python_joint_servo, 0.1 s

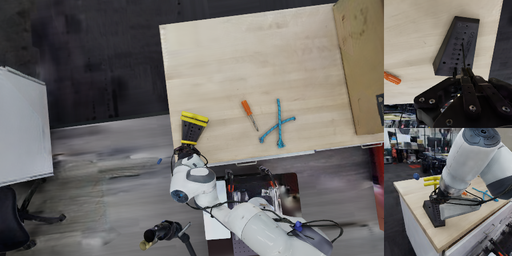R joints 5 0 44 -137 -53 141 103, 416 356 125, 56 -14 -82, 25 97 0, 5. Camera 416 339 1271, 7 -1 -100, -9 -100 0
arm.servo_j([0.087, -0.005, 0.771, -2.393, -0.919, 2.461, 1.791])
arm.gripper.move(0.005)

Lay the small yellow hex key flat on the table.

arm.servo_j([0.059, -0.102, 0.718, -2.405, -0.532, 2.467, 1.450])
arm.gripper.move(0.000)
